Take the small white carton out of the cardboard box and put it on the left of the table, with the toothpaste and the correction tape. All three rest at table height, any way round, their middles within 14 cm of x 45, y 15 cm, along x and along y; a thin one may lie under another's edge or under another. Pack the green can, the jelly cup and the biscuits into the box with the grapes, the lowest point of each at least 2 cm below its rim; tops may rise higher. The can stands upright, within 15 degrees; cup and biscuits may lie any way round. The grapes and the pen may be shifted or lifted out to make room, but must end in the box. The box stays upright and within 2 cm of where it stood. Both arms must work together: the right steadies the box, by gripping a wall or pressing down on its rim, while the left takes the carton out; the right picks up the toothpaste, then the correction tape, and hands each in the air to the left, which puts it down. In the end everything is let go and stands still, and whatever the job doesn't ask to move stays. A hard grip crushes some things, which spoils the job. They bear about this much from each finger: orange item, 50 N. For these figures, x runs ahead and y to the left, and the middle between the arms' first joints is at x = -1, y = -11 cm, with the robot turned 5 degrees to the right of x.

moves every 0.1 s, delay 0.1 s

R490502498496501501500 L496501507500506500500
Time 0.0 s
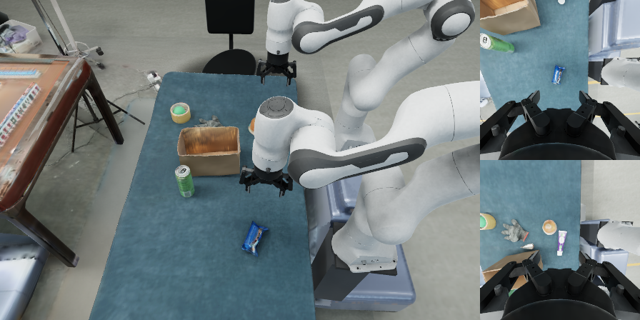C553 R536703492502600500599498488085e652618477 L518702369499600499599501484085e636618354

R481504495492501502500 L493501515500512500500
R469507492488502503500 L488502525500519500500
R461510490484502503500 L485503533500523499500
R456513489483501502500 L482505537500526498500
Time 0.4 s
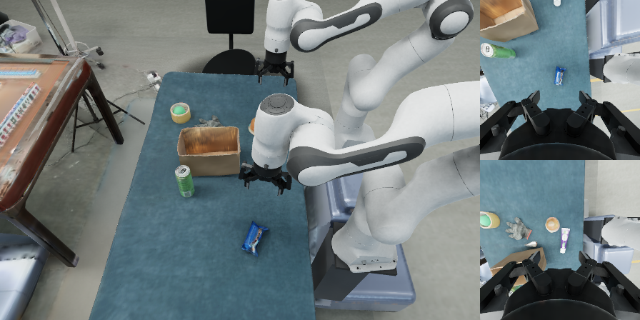C553 R532703492498600495599501485085e650617478 L517701373497600499596503473085e635618353

R453514489482501502500 L480507539500527497500
R452515488482501502500 L478508539500528497500
R452514488482501502500 L478508539499528496500
R452514488483500502500 L478509539499528496500
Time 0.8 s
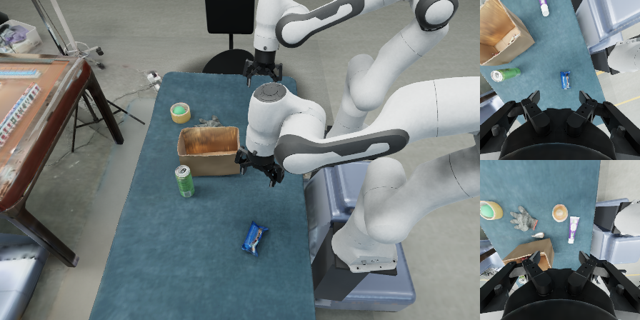C553 R520705489493597478598503482085e639613482 L513701383496600500586503448085e629615351

R453513489483500502500 L478509539500528497500
R452513489483501503500 L478509539500528497500
R452513490483501503500 L478509538500527497500
R452513490484501503500 L479510538500527497500
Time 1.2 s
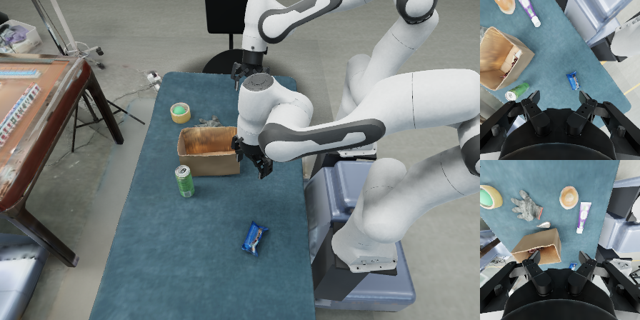C553 R508708486489591461598503479085e626610486 L508703393497600500567502426085e619612352

R452514490484501504500 L479510539500527497500
R451514490484501504500 L479511539500528497500
R451515491484501504500 L479512539500528497500
R452515491484501504500 L479513539500528497500
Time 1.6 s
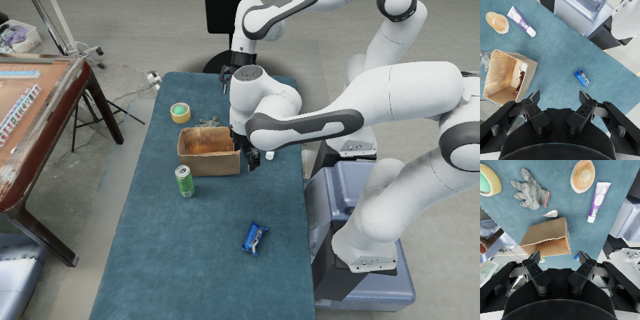C553 R496710483483583447597504476085e613610488 L503704403498600500544501410085e610610355

R453514491484500503500 L479514540500527497500
R454513490484500503500 L479515540500527497500
R453513490484500503500 L479515540500527497500
R453513490484500504500 L479516540500527497500
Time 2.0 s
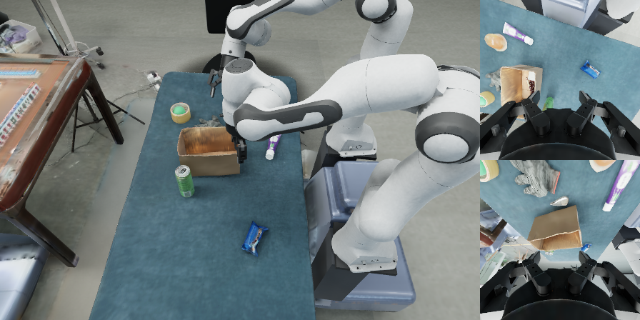C553 R484712480478573435596504472085e599612488 L498707413499600499518500402085e600610359

R453513491483500504500 L479516540500527497500
R454514492483500504500 L479517540500527497500
R454514494483501504500 L479517541500527497500
R454514494483501505500 L479518541499527497500
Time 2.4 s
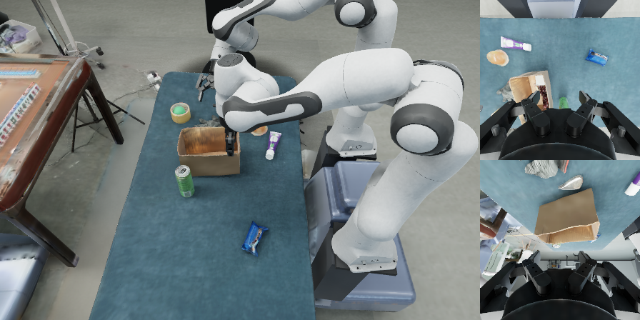C553 R472715477474560424595503470085e585616488 L493710423500600499490499401085e591610364

R454513494483501505500 L479519541499528497500
R454513492483501505500 L479520541499528497500
R453512492483501505500 L478520540499528497500
R453512492483501505500 L478520539499527497500
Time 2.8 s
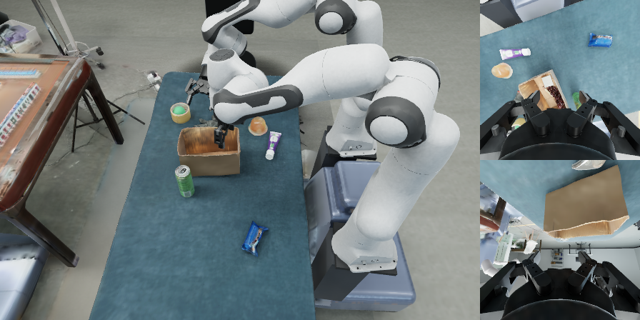C553 R460717475469546417594502466085e573623490 L488713433501600498462499408085e582613371

R454512492483500506500 L479520538499527497500
R465510495487500505500 L483516528499519497500
R468510495488500504500 L485515525498517498500
R471508496489500504500 L487513522498516498500
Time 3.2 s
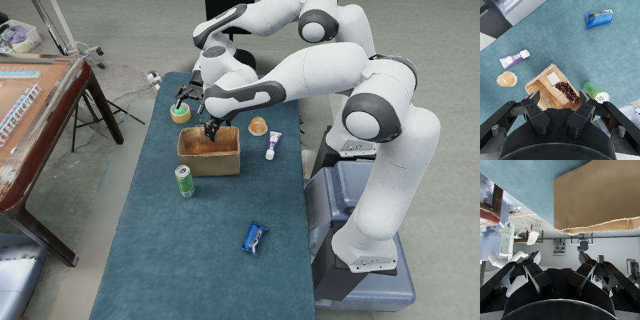C553 R449720473466533412593501464085e562631492 L483718443502600499441500419085e574616377

R473505495489500504500 L489512520498516498500
R477505496491500504500 L490510516497514498500
R480505497492500504500 L491510513497511499500
R482505498492500504500 L492509511497510499500
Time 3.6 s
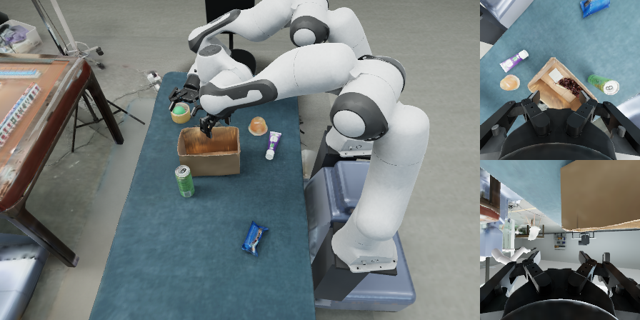C553 R442721472465525410593500463085e557636494 L481720449503600499430501428085e570618380

R484504498493500504500 L493509509497509499500
R485504498493500503500 L494508508497508499500
R485504498493500503500 L494508508497508499500
R486504498493500503500 L494508508497507499500
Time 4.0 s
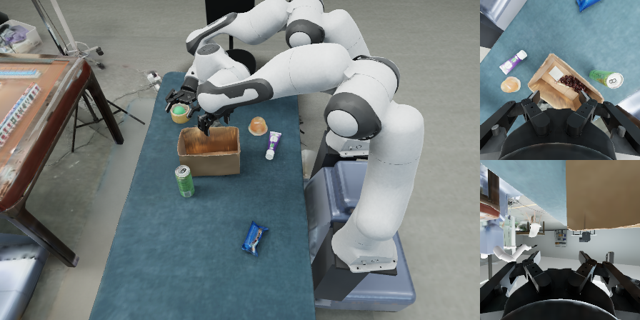C553 R439721471464520409593499463085e554640495 L480721451503600499425501434085e568620382

R488504499494500503500 L494507507497506499500
R491503499495500503500 L495507505497504499500
R493502500496500502500 L496506503497503499500
R495501500497500502500 L497506501497503499500
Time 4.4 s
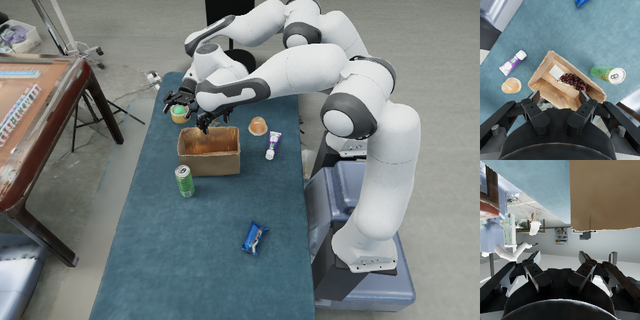C553 R437722471463517409593499462085e553642496 L479722453503600499423501437085e566621383

R495501500497500502500 L498505500497502499500
R496501499497500502500 L498505500497502499500
R497502500497499502500 L498504501497502499500
R498503500 L498504502
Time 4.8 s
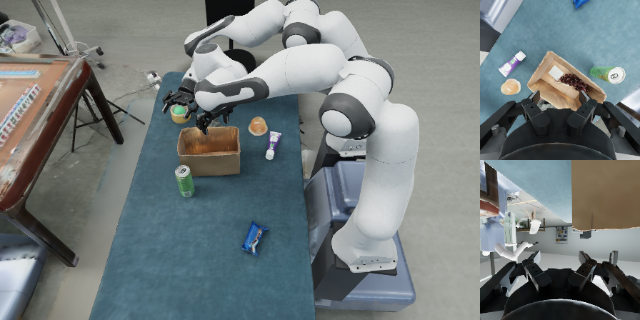C553 R436722470463515408593499462085e552643496 L478722453503600497422501438085e565622383

R498502500 L499502502
hold
hold
R500498499 L500498498
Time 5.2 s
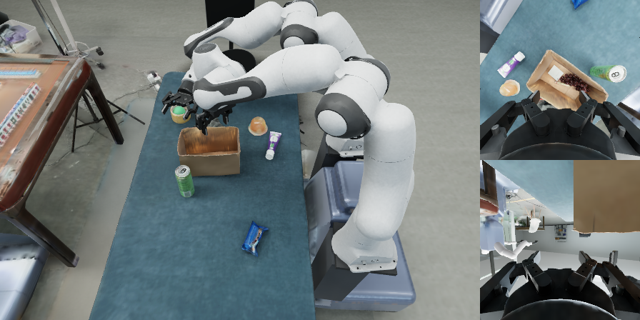C553 R435723471463513408593499463085e551645497 L478723454504600495421500439085e564623384

R501498499 L501498498
L501499498
L501499498
L501499498
L501499498
L501499498
L501499498
L501499498
L501499498
L501499498
L501499498
L501499499
L502499499
L502500499
hold
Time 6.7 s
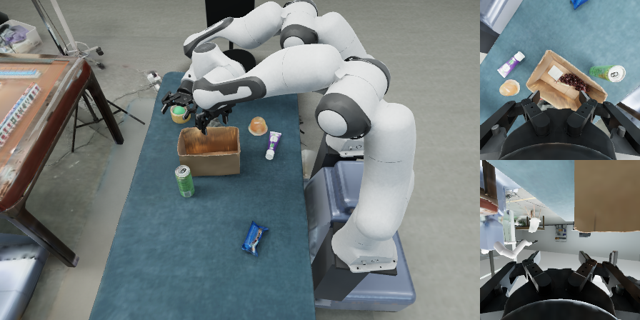C553 R435723471463513408593500463085e551645497 L478723453504600495421500439085e564623384

L502501499
hold
hold
hold
hold
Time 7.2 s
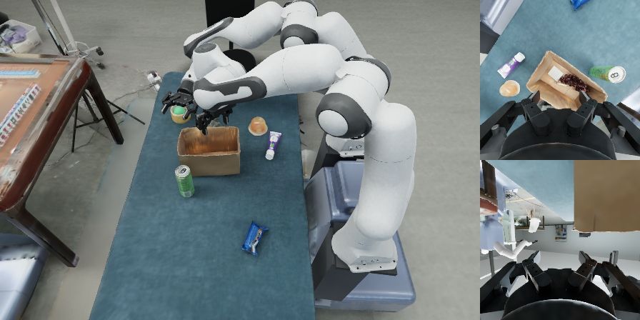C553 R435722470463513408593500463085e551645497 L478723453504600495421500439085e564622384

hold
hold
hold
hold
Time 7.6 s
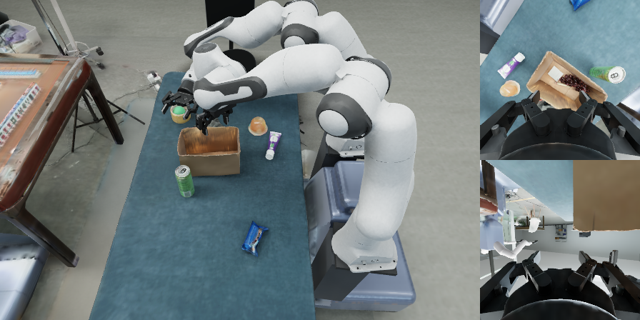C553 R436722470463513408593500463085e551644497 L478723453504600495421500439085e564622384

R500510496 L499511499
R501519492 L500522497
R501526488 L500536496
R499531487 L500547496499501500500
R496528489 L498542497
R494529489 L496545499499501499500
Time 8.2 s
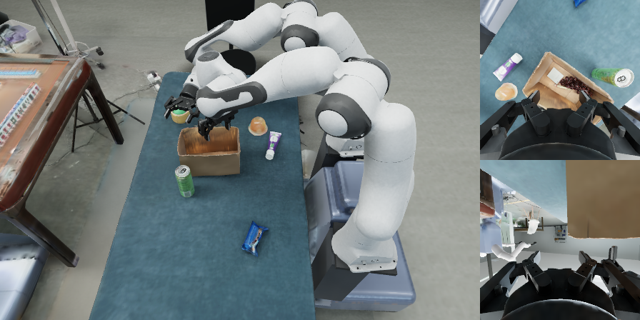C553 R438727467465514408593498464085e551645496 L480731451504600495421500439085e564623385

R493530489500502502500 L494547501498500498500
R492526492500502503500 L493538502
R491520495500502503500 L492538502
R490513498500502503500 L492536503499499499500
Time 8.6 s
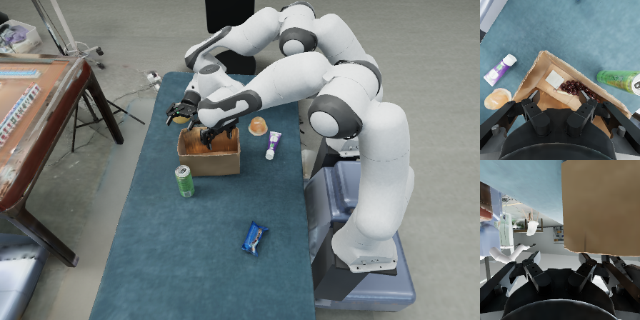C553 R439733464465515407593498464085e549646495 L481742450505600493420500440085e560626387

R489509500499502502500 L492534503498499499500
R489507501499502502500 L492530503
R489507501499502502500 L492526504e481516505
R489507501499502502500 L491522504e482515504
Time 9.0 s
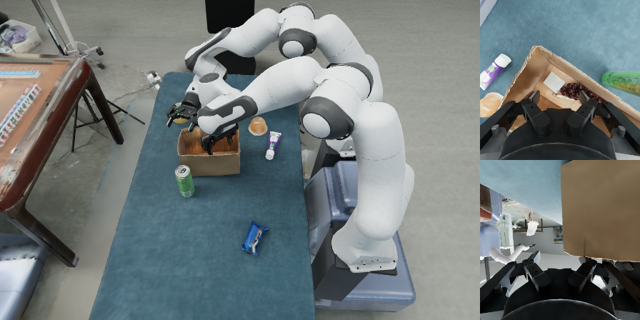C553 R439734464465515408593498464085e549647495 L481750450507599491419500441085e557629389

R490506500 L491519505
R492505500 L491517506500497499500
R493503501 L492517506
R496502502 L492517507
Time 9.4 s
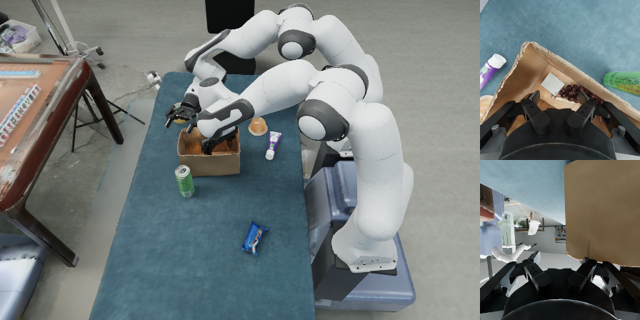C553 R437735463463514408593499463085e548648495 L481754449507599490419500441085e555630389

R498503502 L492517508
R500503502 L491515508
R501503502 L491512508
R501503502 L491509508
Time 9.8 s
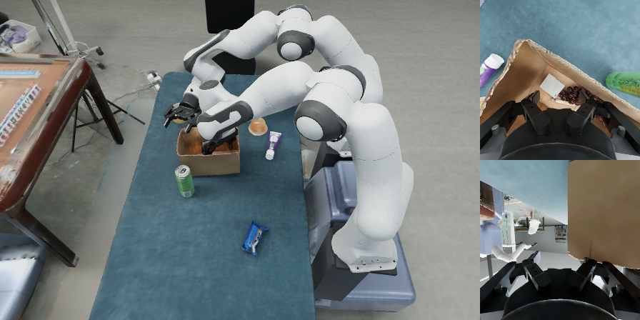C553 R436735463463513408593499463085e548649495 L481757449507599490419500441085e554631390

R502503502 L491508508
R502503501 L491507508
R502503501 L491507507
R502503500 L493506505
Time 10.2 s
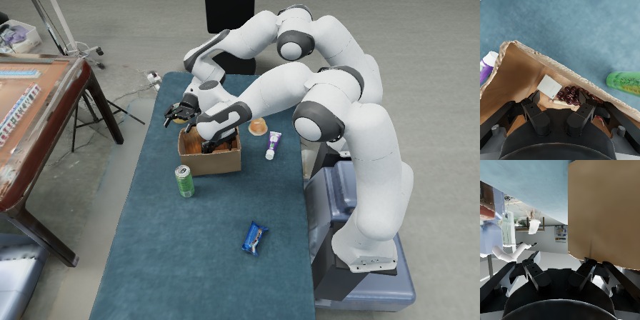C553 R436735464463513408593499462085e548649496 L481758450507599491420500440085e553632390

R502503500 L496504503
R502503500 L499501501
R502503500
R502503500 L502497499
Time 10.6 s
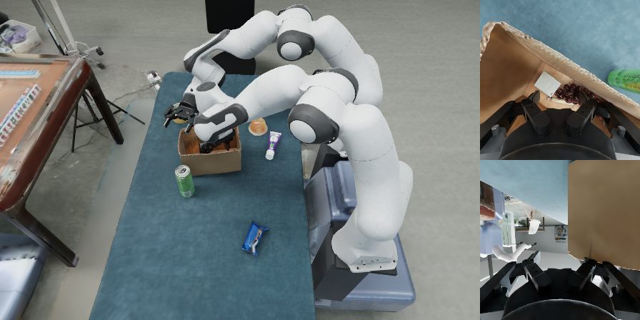C553 R436735464463513408593499462085e548649496 L479760451508599491421501439085e551634391

R502503500 L502497499
R502503500 L502497498
R502503500 L502497498
R502503500 L502497498
R502503500 L502497498
R502503500 L502497498
R502503500 L502497498
R502503500 L502498498
R502503500 L502498498
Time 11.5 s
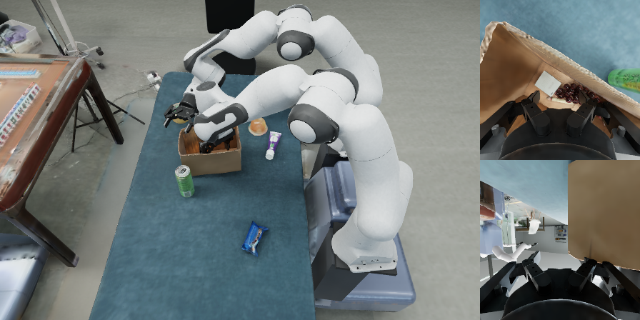C553 R436735464463513408593499462085e548649496 L479759451508599491421500439085e551634391

R502503500 L502499499
R502503500 L502500499
R502503500 L502501499
R502503500 L502501499
R502503500 L502501499
R502503500 L502501499
R502503500
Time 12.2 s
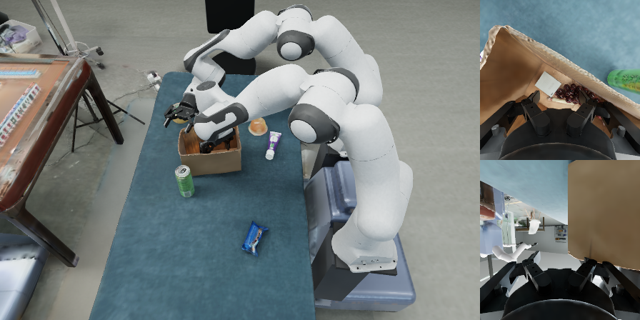C553 R436735464463513408593499462085e548649496 L479759451508599491421501439085e551634390

R502503500
R502503500
R502503500
R502503500
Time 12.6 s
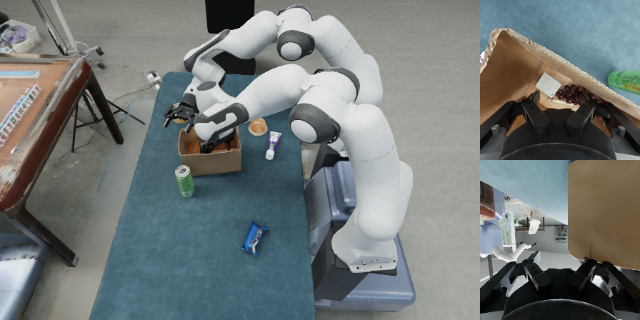C553 R436735464463513408593499462085e548649496 L479759451508599491421500439085e551634390

R502503500
R502503500
R502503500
R502503500 L504508502497497497500
R502503500 L510516503495494494500
R502503500 L512523504493493493500
R502503500 L510529507493493492500
R502503500 L504531507495494494500
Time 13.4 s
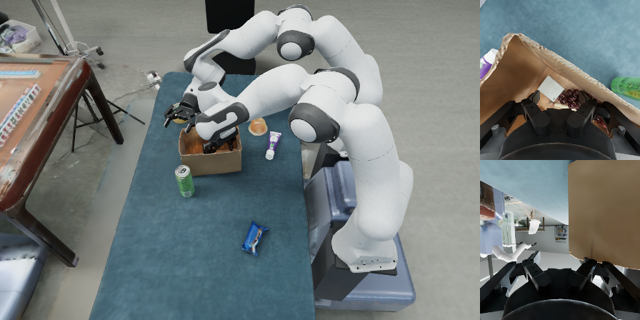C553 R436735464463513408593499462085e548649496 L483761450512598487423501436085e551635391

R502503500 L497531507497496496500
R502503500 L493528506499498497500
R502503500 L493525505
R502503500 L493519505
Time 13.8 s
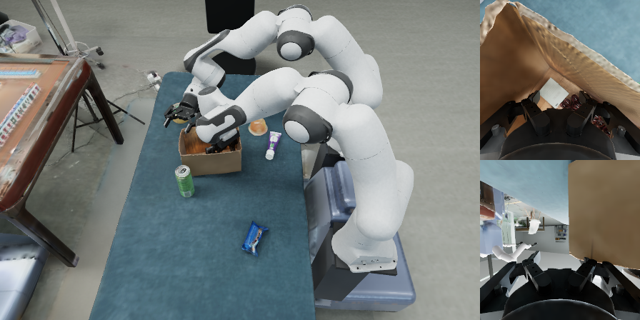C553 R436735464463513408593499462085e548649496 L485768451515598485425501433085e549638394

R502503500 L493514505
R502503500 L492511505
R502503500 L492510506
R502503500 L492508510504498500500
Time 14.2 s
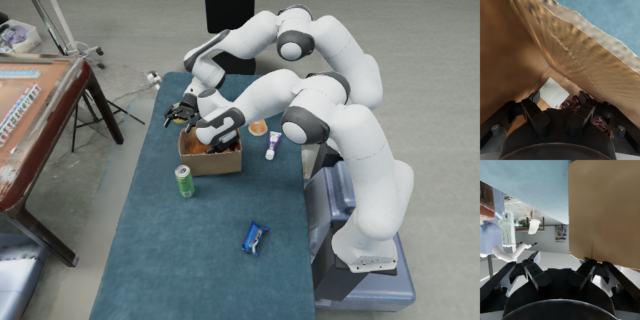C553 R436735464463513408593499463085e548649496 L485770451516598485426501433085e548640395

R502503500 L493505514508498501500
R502503500 L494501518511497502500
R502503500 L495498520514497502500
R502503500 L498498517514497501500
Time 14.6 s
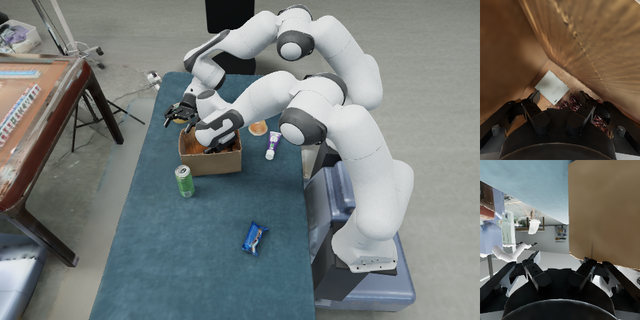C553 R436735464463513408593499462085e548649496 L482772454513599489427502432085e547641395

R502503500 L501498513513498500500
R502503500 L503498507510499499500
R502503500 L505497505507500498500
R502503500 L507493502506500498500
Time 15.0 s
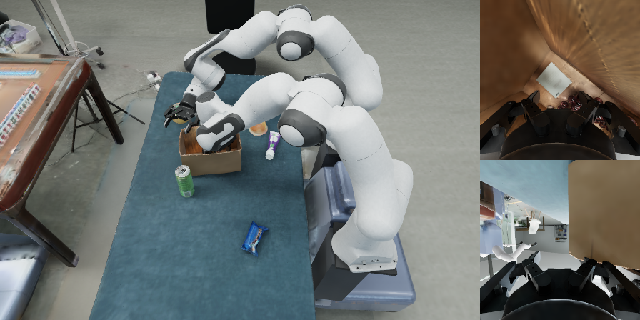C553 R436735464463513408593499462085e548649496 L480772457511599497428506431085e546641394

R502503500 L509489500505501498500
R502503500 L511489498503498499500
R502503500 L513489496501495499500
R502503500 L515490493500493500500
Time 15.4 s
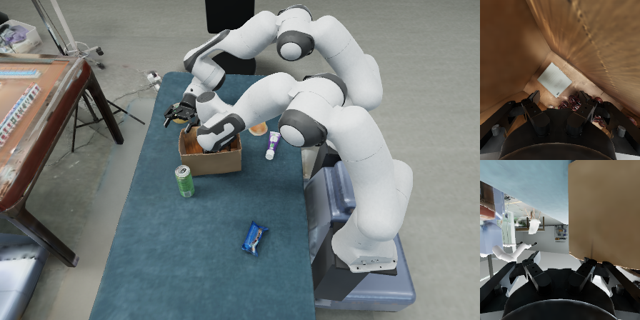C553 R436735464463513408593499462085e548649496 L481771457511599498428507430085e546641393

R502503500 L514491494500493500500
R502503500 L514493494498492500500
R502503500 L514496495496489501500
R502503500 L512497495496491501500
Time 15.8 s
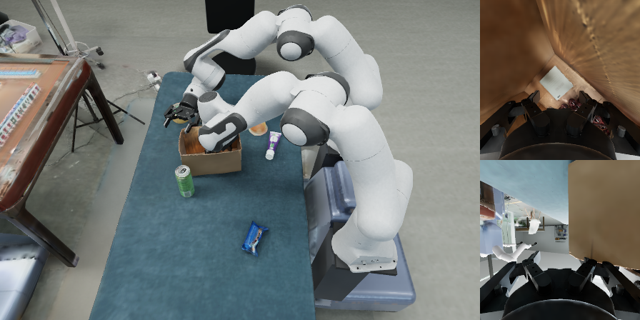C553 R436735464463513408593499462085e548649496 L483771456511599497434505425085e547639393

R502503500 L511496496497494501500
R502503500 L509494496498497501500
R502503500 L507493495
R502503500 L506493495
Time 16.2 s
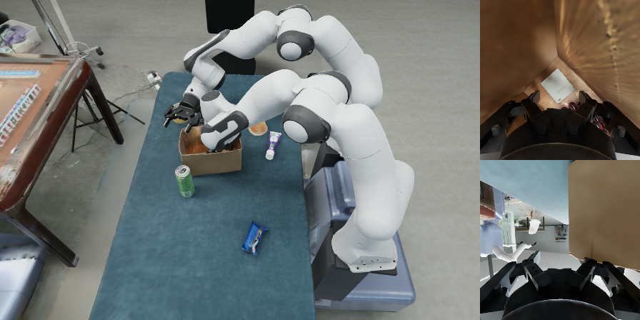C553 R436735464463513408593499462085e548649496 L484772456511599495438503422085e549639395

R502503500 L506493495
R502503500 L505493495
R502503500 L504495496
R502503500 L502497498
